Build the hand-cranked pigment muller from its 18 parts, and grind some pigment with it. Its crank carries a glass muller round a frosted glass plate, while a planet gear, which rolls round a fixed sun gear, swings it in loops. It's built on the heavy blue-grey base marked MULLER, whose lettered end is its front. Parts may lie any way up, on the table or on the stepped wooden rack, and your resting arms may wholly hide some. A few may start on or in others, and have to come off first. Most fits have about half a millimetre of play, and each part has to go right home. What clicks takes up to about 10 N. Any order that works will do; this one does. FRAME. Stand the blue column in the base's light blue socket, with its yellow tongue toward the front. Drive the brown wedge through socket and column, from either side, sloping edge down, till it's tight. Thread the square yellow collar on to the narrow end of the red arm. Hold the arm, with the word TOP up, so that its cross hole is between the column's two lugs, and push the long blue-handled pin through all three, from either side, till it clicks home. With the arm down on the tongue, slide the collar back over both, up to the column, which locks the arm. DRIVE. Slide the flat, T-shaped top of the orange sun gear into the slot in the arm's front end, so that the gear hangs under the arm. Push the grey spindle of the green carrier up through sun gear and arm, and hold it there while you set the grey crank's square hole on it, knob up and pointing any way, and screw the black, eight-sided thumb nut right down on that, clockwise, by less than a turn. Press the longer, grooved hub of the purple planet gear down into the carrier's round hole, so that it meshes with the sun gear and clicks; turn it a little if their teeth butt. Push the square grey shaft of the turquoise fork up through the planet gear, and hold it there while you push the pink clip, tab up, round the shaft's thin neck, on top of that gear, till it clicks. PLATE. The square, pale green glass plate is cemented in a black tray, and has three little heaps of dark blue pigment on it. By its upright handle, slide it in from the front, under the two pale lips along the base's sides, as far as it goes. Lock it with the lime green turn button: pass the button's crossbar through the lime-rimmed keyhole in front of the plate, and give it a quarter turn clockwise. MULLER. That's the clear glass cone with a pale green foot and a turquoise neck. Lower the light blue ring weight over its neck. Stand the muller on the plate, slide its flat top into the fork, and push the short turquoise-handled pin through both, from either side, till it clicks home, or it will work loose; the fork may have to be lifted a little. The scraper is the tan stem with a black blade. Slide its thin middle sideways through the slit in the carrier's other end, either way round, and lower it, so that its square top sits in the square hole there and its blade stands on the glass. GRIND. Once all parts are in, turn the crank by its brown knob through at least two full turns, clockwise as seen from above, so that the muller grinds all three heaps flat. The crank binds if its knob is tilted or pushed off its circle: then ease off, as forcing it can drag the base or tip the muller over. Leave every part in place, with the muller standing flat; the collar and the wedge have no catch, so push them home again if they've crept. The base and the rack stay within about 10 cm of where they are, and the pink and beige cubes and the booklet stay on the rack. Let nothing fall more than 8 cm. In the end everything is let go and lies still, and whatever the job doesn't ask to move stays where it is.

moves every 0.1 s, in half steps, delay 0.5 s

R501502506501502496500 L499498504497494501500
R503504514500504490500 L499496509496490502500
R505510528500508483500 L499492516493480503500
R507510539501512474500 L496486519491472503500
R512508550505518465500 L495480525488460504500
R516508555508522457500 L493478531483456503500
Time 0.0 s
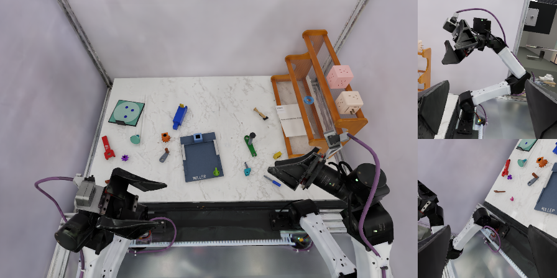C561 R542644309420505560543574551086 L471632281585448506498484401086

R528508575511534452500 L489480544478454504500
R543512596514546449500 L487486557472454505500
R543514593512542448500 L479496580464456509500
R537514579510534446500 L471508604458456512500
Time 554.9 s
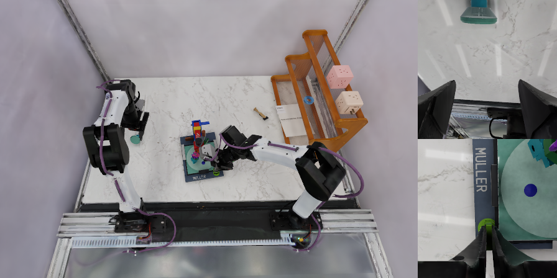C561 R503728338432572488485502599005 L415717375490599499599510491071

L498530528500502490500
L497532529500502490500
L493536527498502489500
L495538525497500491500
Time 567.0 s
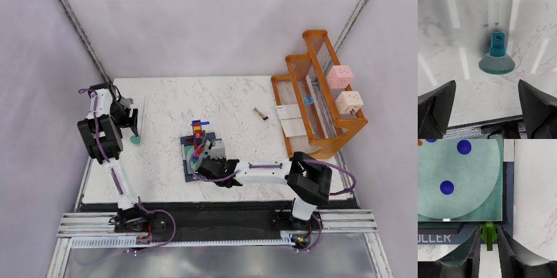C561 R505731342489573568599499517018 L407729382520598498598480504071

L522540500495496489500
L522538500495496489500
L520534502495496489500
L519530501495496489500
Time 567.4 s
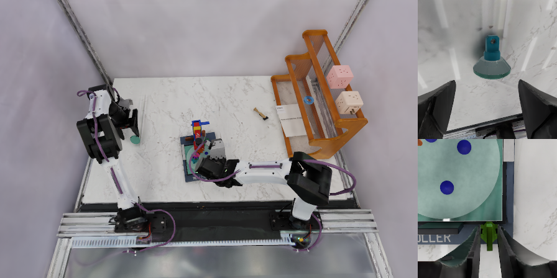C561 R505731342489573568599499517018 L408730382525597498597475505071

L517528500495496489500
L517526500495496489500
L518526498495496489500
L518526498495496489500
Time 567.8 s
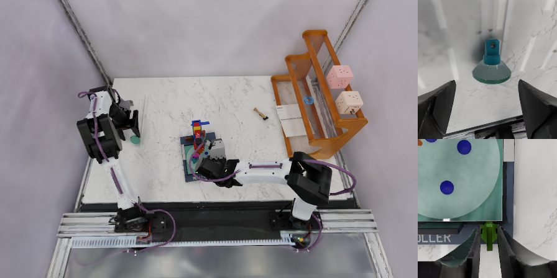C561 R505731342489573568599499517018 L409732382525597498597475506071

L517522497494498491500
L511514498497498493500
L506504502
L502496501
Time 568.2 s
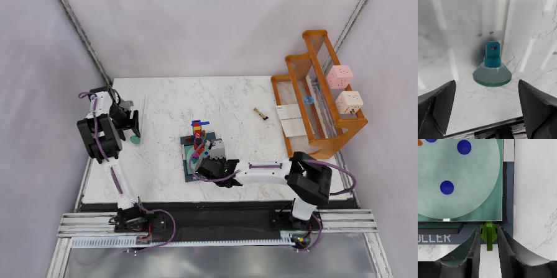C561 R505731342489573568599499517018 L409732383526597499596474506071

L499494502
L499494502
L499494502
L499494502
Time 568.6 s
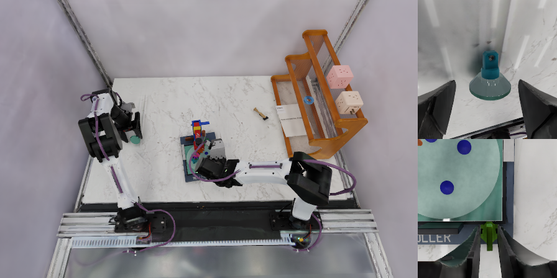C561 R505731342489573568599499517018 L411736382530595497595470508071

L497496501
L497496501
L497496501
L500496500
L499496502
L499496502
L497496501
L497496501
L497496501
L500496500
L500496500
L501496498
L501494496
L501494496502500501460
L501496496502500501460
L499496497502500501460
L498496499502500501460
L498496499502500501460
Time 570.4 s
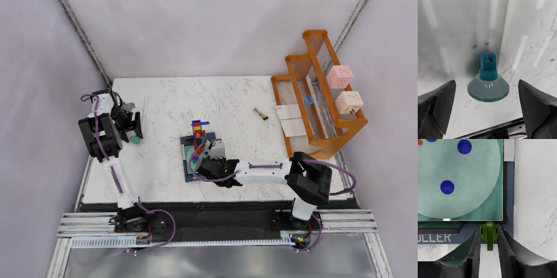C561 R505731342489573568599499517018 L411736382530595497595470509071

L498496499502500501460
L500496500
hold
hold
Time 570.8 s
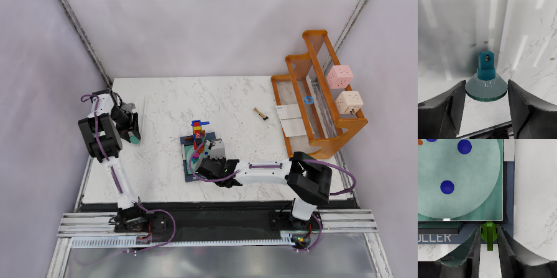C561 R505731342489573568599499517018 L411736382530595497595470508047

hold
hold
hold
R501488498 L498484499
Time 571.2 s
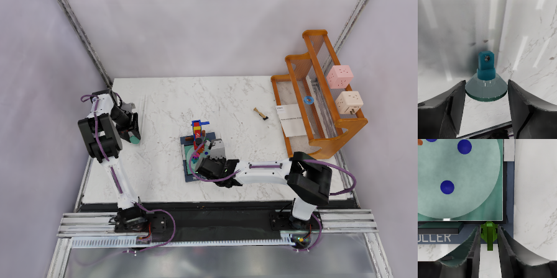C561 R505731342489573568599499517018 L411736382530595498595470508047

R501476496 L498470499
R508460496500502500540 L506458495503498502490
R514446497502504501540 L515450493509496504490
R540448516504516498533 L525456488518494510490
R564458534506528495507 L536472483522490510490
R564478534506528492500 L533492491518492510490
R578482549508534488500 L532500503522490510490
R583478555511538488500 L530506509525490513490
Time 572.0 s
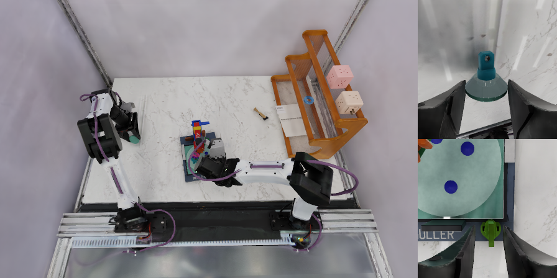C561 R504727342488572568599500517056 L411732382530595500595470508047

R584472558512540489500 L532508503525488513490
R589466564514542490500 L538498505531486514490
R592464564515542489500 L539494510537486516490
R590466560515540489500 L536496511536484515490
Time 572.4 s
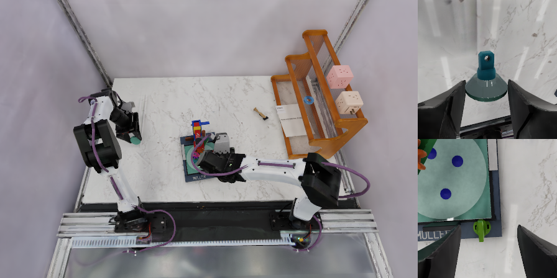C561 R510722344494572569600500509063 L416726376526596509596474509047

R593466559515542489500 L538496512539484515490
R594466558516542487500 L536496518540482516490
R592466557515542486500 L534498514539482515490
R594466558515542486500 L531494519539480515490
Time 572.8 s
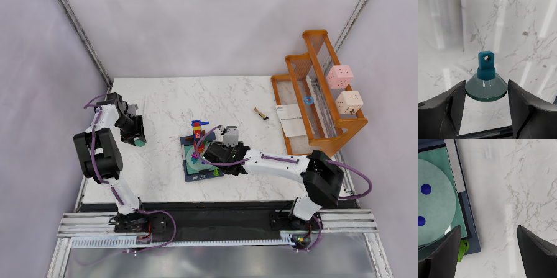C561 R520718352509570571600497491063 L422726372519596521597478510047

R594468558513542485500 L526494525540480516490
R593476552511540484500 L519496528539480515490
R596482552510542482500 L517498529540480516490
R596486552509542480500 L513496531540478516490
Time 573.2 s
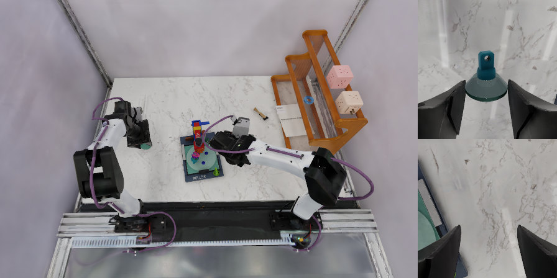C561 R530714361523566571596496472063 L429725367511593536598483512047

R592486549506540480500 L512494532540478516490
R594484551506542480500 L509492536542478517490
R595482549506542480500 L507490539545476516490
R593482545506540480500 L503490538543476515490
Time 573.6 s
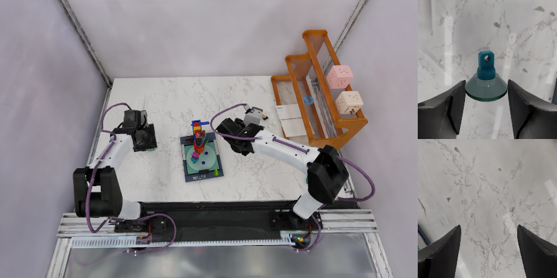C561 R541708369537562570589497455063 L434725365503587550598488515047

R596484545506540480500 L503488538543476515490
R598482544505540479500 L500486539546474515490
R594484543505540479500 L500484539546476515490
R596482545505540479500 L498484538546476515490
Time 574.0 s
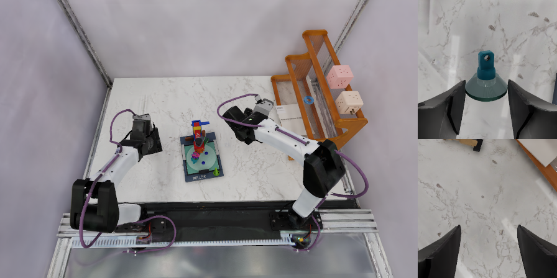C561 R551704378551558563579497439063 L437726365493579561598493519047

R595484542503542478500 L497478539549474514490
R591484537503540478500 L498476538549474514490
R596484537503540478500 L500480534550474515490
R599484532500540478500 L500486532550472515490
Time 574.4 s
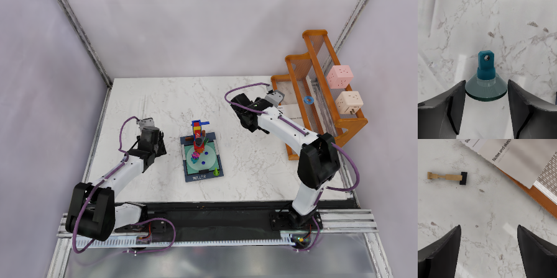C561 R562700387564554555566499425063 L439728365484568571597498524047

R583488524498534479500 L497486529544474511490
R580488521498532479500 L496490527544474511490
R572494511495528479500 L495488528543476508490
R563496507494524481500 L498492523539480507490
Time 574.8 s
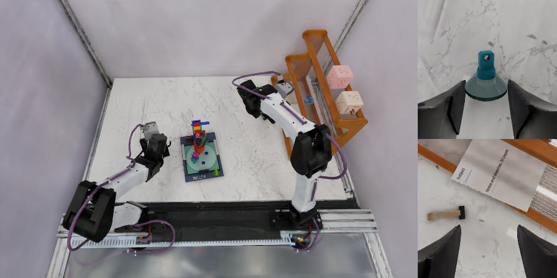C561 R573696395574550544551501414063 L440727366474554580595501530047

R563496505494522481500 L496498519529484503490
R559498502491520482500 L496494519526486501490
R555498502491518482500 L499498516523488499490
R546502498488514482500 L498502510516490501490
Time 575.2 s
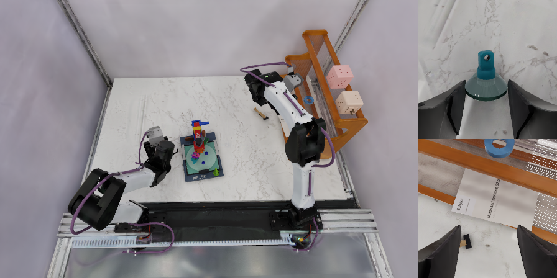C561 R581693402581547534537504407063 L440730368465540585593503537047

R542504495488512482500 L498500506512492501490
R540504499491508484500 L497492508510494500490
R536504501491506484500 L498494506509494501490
R533508498491506484500 L498496503506494502490
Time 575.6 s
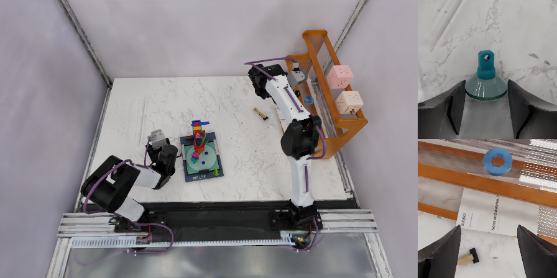C561 R586691405585545528528507404063 L440732369461532586591501541047

R529510496490504483500 L498498503506494502490
R527510497490504483500 L498500503503496502490
R525510495490504486500
R525512495490504486500
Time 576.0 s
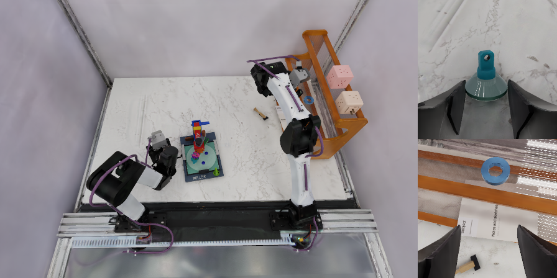C561 R589690406586545526526507404063 L440732370460530587591500541047

R522510496492502487500 L502496501
R517506497494502491500
R508502496495500494500
R503504495
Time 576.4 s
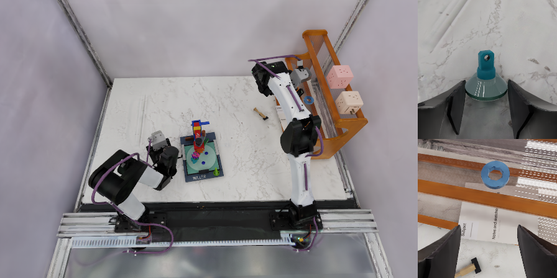C561 R590690406586543525525506403063 L440732370458528586590500543047

R501506496
R499506494
R498504496
R498502496
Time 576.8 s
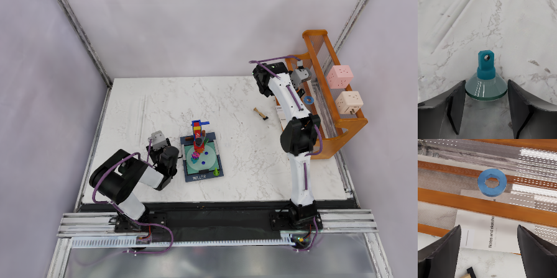C561 R593691406589540523524503403063 L440731370458527586590500544047

hold
hold
R501500498499502502500
R502500501
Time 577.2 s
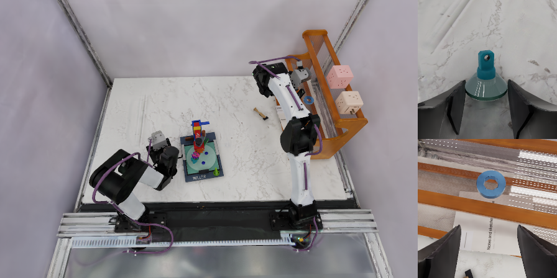C561 R593691406589539523524502403063 L440731370458527586590500544047

R505500503497506501500
R509500504499502502500 L502498504
R509498504 L502498504
R508494503 L502498504
R503490502 L502498504
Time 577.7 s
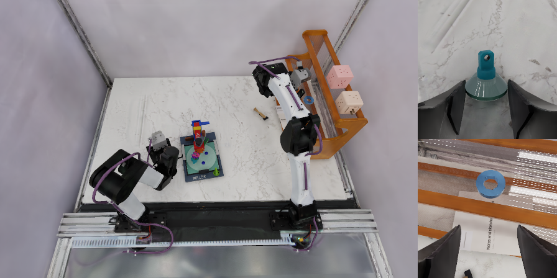C561 R593692406589539523524502403063 L440732370458528586590501544047

R501490503 L502498504
R501490503 L502498504
R501490503 L502498504
R502492501
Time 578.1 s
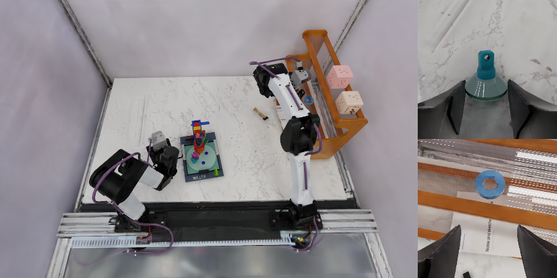C561 R594693406589539522523501403063 L440732370458528586590501544047

hold
hold
hold
R498500499499502502500
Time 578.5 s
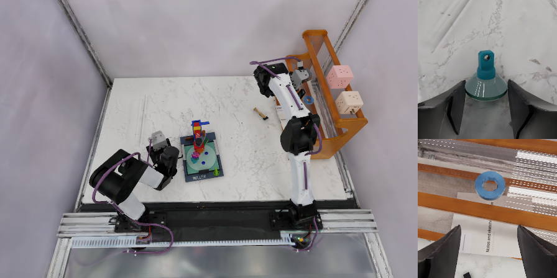C561 R594692406589539522523502403063 L440732370458528586590501544047

R498500499499504502500
R498502499501502503500
R499504497
R499506497
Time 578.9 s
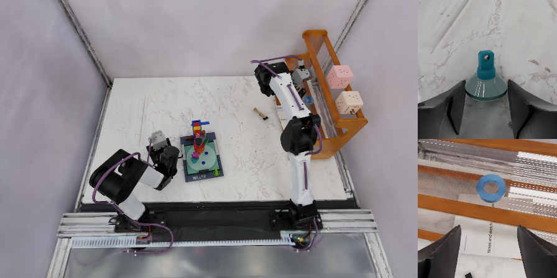C561 R594691406589539522523502403063 L440732370458528586590500544047

R499506497
R499504497
hold
R501498496
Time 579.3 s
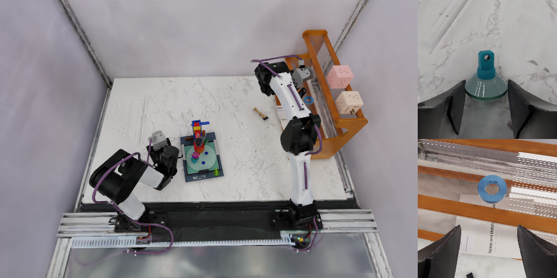C561 R594691406589539522523503403063 L440732370458528587590500543047

R501498496
R501498496
R501498496
R501498496
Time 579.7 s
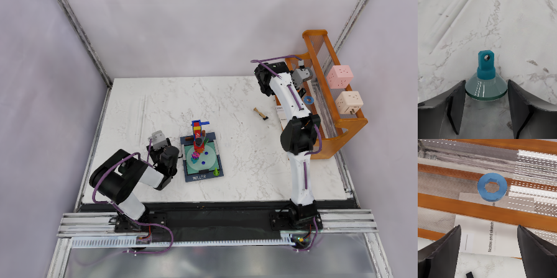C561 R594692407589540522523502403063 L440731370458528587590500543047

R501498496
R501498496
R501498496
R501498496
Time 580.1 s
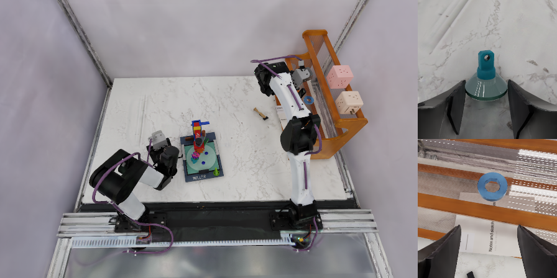C561 R594692407589540522523503403063 L440731370458528587590500543047

R501498496
R501498496
R501498496
R501498496
R501498496
R501498496
R501498496
R501498496
R501498496
R501498496
R501498496
R501498496 L499504497
R501498496 L501508496
R501498496 L501512496
R501498496 L498512496
R501498496 L498514492
R501498496 L498514489499502502490
R501498496 L499516484
R501498496 L499518480496502502490
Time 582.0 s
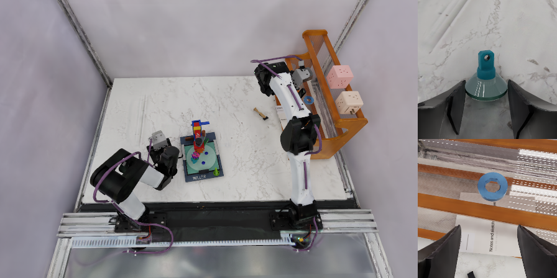C561 R594692407589540522523503403063 L440733370458528586590500543047

R501498496 L498518479
R502498497 L498520479495502504490
R501498496 L497522476495500504490
R501498496 L495524475495500504490
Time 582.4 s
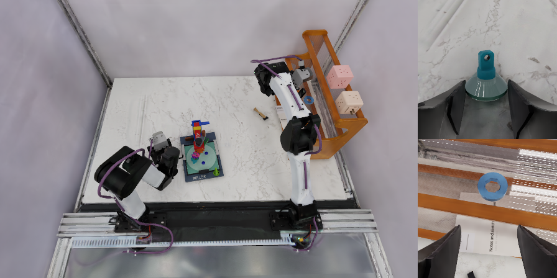C561 R594692407589540522523503403063 L440734371458528587590500543047

R501498496 L495524475493500503490
R501498496 L495526475493502503490
R502498497 L495526475493502503490
R501498496 L495526475493502503490
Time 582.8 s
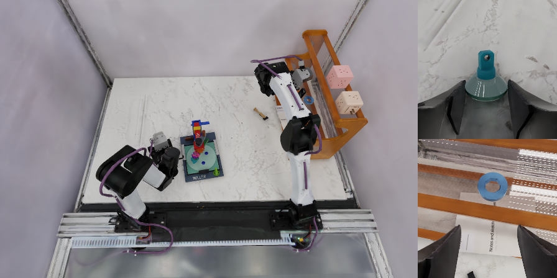C561 R594692407589540522523503403063 L441734371459527587590499543047

R501498496 L495526475491502503490
R501500496 L495526475489502505490
R502500494 L495526475489502505490
R501500496 L494526477489502505490
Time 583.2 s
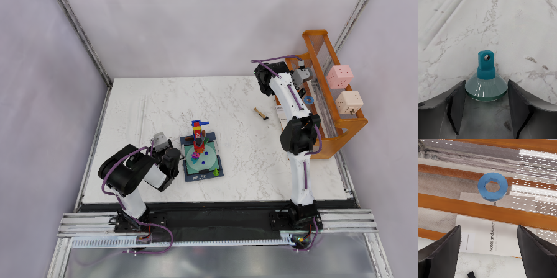C561 R594692407589540522523503403063 L441734371458525587590498544047

R501500496 L492526480489502505490
R501500496 L491524482488502506490
R501500496 L491524484487502508490
R501500496 L492522487487502508490
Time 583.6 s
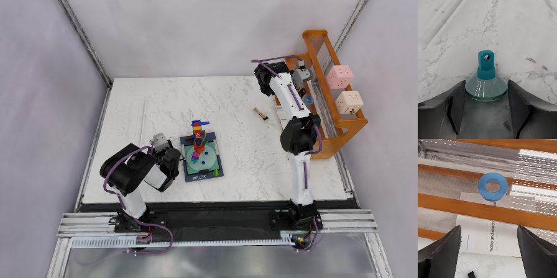C561 R594692407589540522523503403063 L442734370458525587590497544047

R502500494 L492522487487502508490
R501500496 L492522487487502508490
R503500495 L492522487487502508490
R502500494 L492522487487502508490
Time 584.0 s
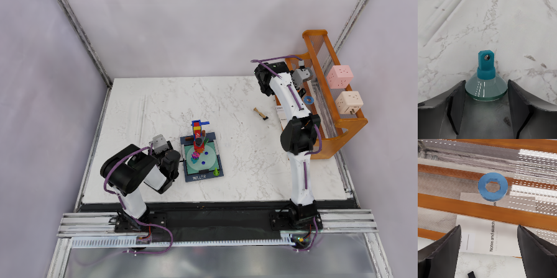C561 R594692407589540522523503403063 L442734369459524588590495544047

R501500496 L492522487487502508490
R501500496 L492522487487502508490
R501500496 L492522487487502508490
R501500496 L492522487487502508490
R502500494 L492522487487502508490
R501500496 L492522487487502508490
R501500496 L492522487487502508490
R501500496 L492522487487502508490
R501500496 L492522487487502508490
R503500495 L492522487487502508490
R501500496 L492522487487502508490
R501500496 L492522487487502508490
R501500496 L496502495490500508509
R501500496 L501482503491500506500
R501500496 L502484501491500506500
R501500496 L503482507
R501500496 L509480516507498497500
R501500496 L512480518511498495500
R501500496 L513484516511498495500
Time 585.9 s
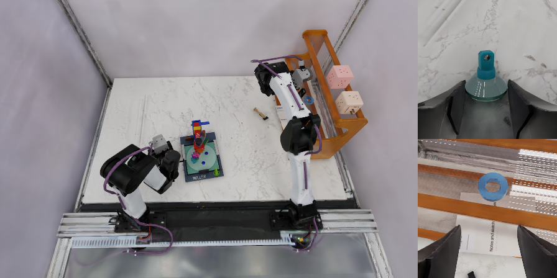C561 R594692407589540522523503403063 L442735368459527587590499543047

R501500496 L513488516511498495500
R502500497 L513492516511500495500
R501500496 L511494515508500496500
R501500496 L513494514505500496500
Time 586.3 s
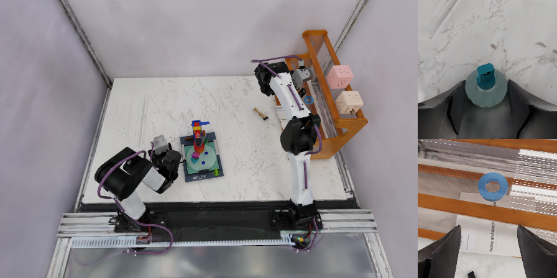C561 R594692407589540522523503403063 L441736367458530586590504543047

R501500496 L511494512
R502500497 L511494512
R501500496 L509494511
R501500496 L511494512
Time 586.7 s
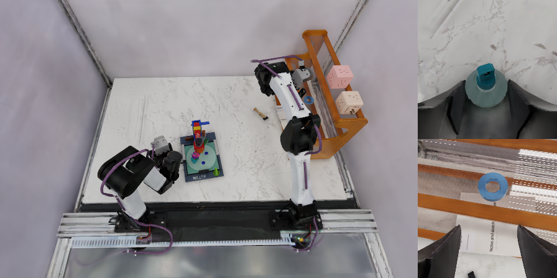C561 R594692407589540522523503403063 L441736367457528586590502544047

R501500496 L511494512
R501500496 L509494511
R501500496 L508494510
R501500496 L505494506
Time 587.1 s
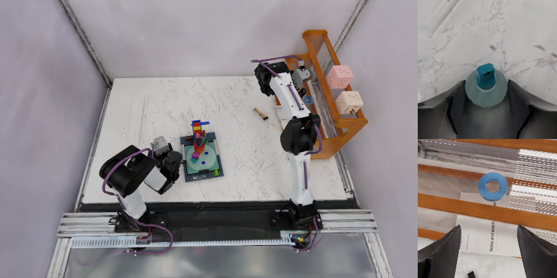C561 R594692407589540522523503403063 L441736367457527586589501545047

R501500496 L505494506
R503500495 L505494506
R502500497 L504494505
R501500496 L502494504
R501500496 L502494504
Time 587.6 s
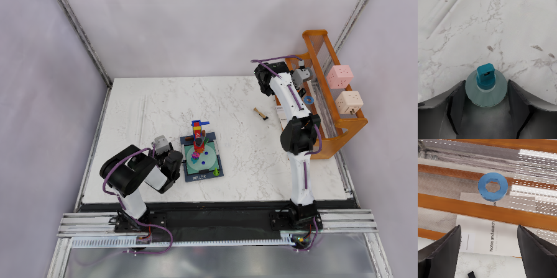C561 R594692407589540522523503403063 L442736368457528586590501544047

R501500496 L502494504
R501500496 L502494504
R501500496 L502494504
R501500496 L502494504
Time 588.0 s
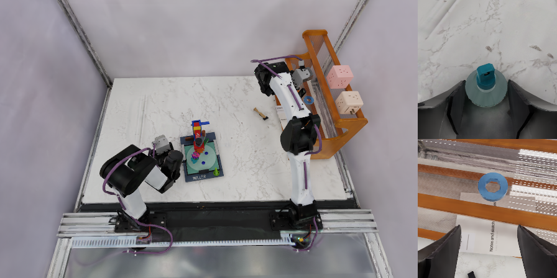C561 R594692407589540522523503403063 L442736368458528586590501544047

R501500496 L501494503
R501500496 L501494503
R502500497 L501494503
R501500496 L499494502
R501500496 L499494502
R501500496 L499494502
R502498497 L499496502
R502498497 L499496502504500498523
R501498496 L499496502503500499523
R501498496 L497496501503498499517
R501498496 L497498498
R501498496 L495500497
R502498497 L495500497
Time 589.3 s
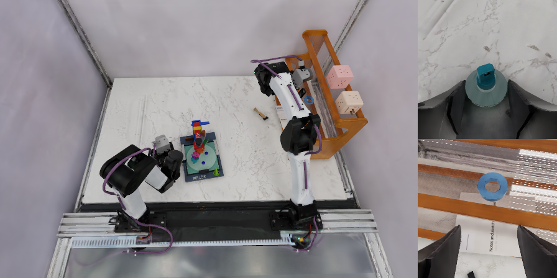C561 R594692407589540522523503403063 L443736368459528587590501543052

R502498497 L495500497
R501498496 L495500497
R502498497 L495500497
R501500496 L495500497
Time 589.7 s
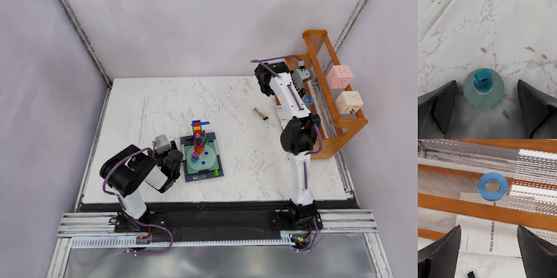C561 R594692407589540522523503403063 L443736369459527587591500542069

R501498496
R501498496
R501500496
R501500496
R501498496
R501498496
R501500496
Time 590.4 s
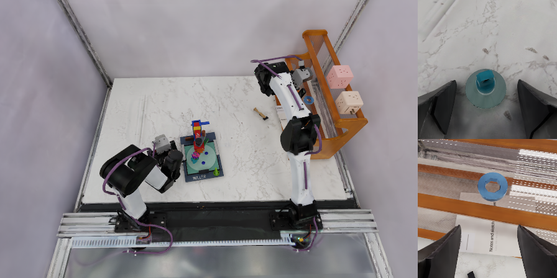C561 R594692407589540522523503403063 L442736368458527587590500544069

R501500496
R501500496
R501500496
R501500496
R502500497
R501500496
R501500496
R501500496
R501500496
R502500497
R501500496
R501500496
R501498496
R501500496
R501500496
R508500496498500496500
R514502497
R513500499
R515494506503500495500
R518492513508500496500
R520494516509500494500
R517492521512500496500
